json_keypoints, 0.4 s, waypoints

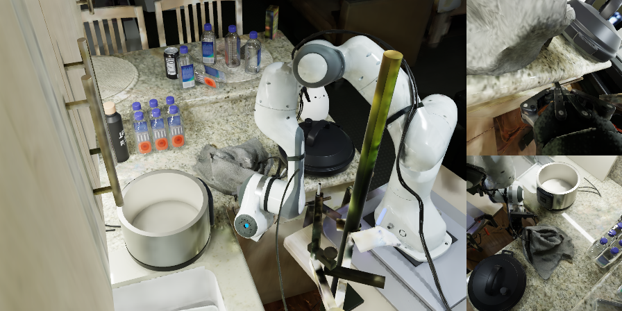R 318 194 -43, 46 -69 -56, -58 -71 40, 0. Camera -493 853 1100, 64 -38 -66, -51 -86 -1
{"arm": {"points": [262.9, 276.9, 24.4, 324.1, 201.2, -46.5, 312.5, 187.0, -38.5]}}

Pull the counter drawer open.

{"arm": {"points": [275.5, 266.9, 0.5, 333.9, 191.4, -72.8, 322.2, 177.3, -64.9]}}
